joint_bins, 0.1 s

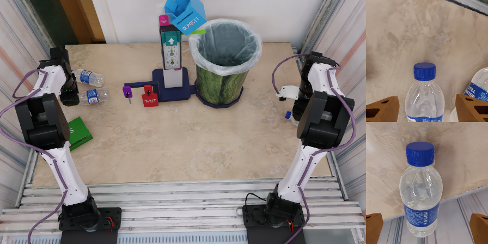R joints -18 119 97 -66 13 -84, 372 -470 92, -4 -24 -97, 91 -42 6, 80. L joints 12 121 97 -49 -10 -94, 460 432 88, 25 23 -94, 92 24 31, 48. Camera -168 -5 967, 49 0 -87, -2 -100 -1

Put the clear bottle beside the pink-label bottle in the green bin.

128 128 129 127 127 128 221 128 128 128 128 128 128 133
